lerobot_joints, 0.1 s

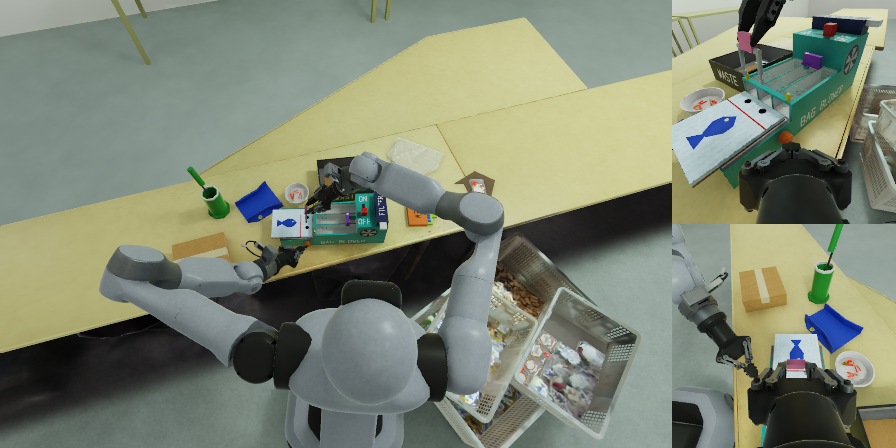R joints 35 76 -76 72 68 -26 -46, 518 184 176, -5 65 -76, 100 8 0, 30. L joints 133 23 -47 -117 -75 -18 -14, 433 189 35, 63 -52 -58, -64 -77 0, 0. Camera -95 41 1249, 46 3 -89, 6 -100 0
{"right_j1.pos": 34.5, "right_j2.pos": 76.2, "right_j3.pos": -76.1, "right_j4.pos": 71.6, "right_j5.pos": 67.9, "right_j6.pos": -25.9, "right_j7.pos": -46.1, "right_grip.pos": 33, "left_j1.pos": 133.0, "left_j2.pos": 23.5, "left_j3.pos": -47.0, "left_j4.pos": -116.7, "left_j5.pos": -75.1, "left_j6.pos": -18.4, "left_j7.pos": -14.3, "left_grip.pos": 0}

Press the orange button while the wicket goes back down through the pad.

{"right_j1.pos": 31.8, "right_j2.pos": 79.7, "right_j3.pos": -77.9, "right_j4.pos": 65.9, "right_j5.pos": 66.0, "right_j6.pos": -22.9, "right_j7.pos": -47.9, "right_grip.pos": 0, "left_j1.pos": 133.3, "left_j2.pos": 24.5, "left_j3.pos": -48.1, "left_j4.pos": -115.3, "left_j5.pos": -76.5, "left_j6.pos": -18.5, "left_j7.pos": -13.4, "left_grip.pos": 0}
